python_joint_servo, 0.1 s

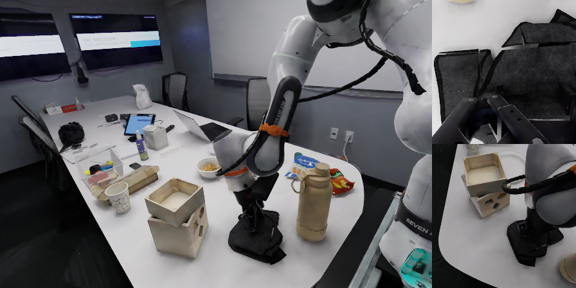R joints -29 43 36 -134 -49 141 30, 366 96 36, -31 -10 -95, -32 95 0, 61. Camera 32 516 603, 71 -57 -42, -66 -75 -10
arm.servo_j([-0.511, 0.750, 0.630, -2.342, -0.860, 2.454, 0.521])
arm.gripper.move(0.061)

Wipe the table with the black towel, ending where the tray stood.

arm.servo_j([-0.430, 0.776, 0.627, -2.334, -0.889, 2.493, 0.622])
arm.gripper.move(0.060)
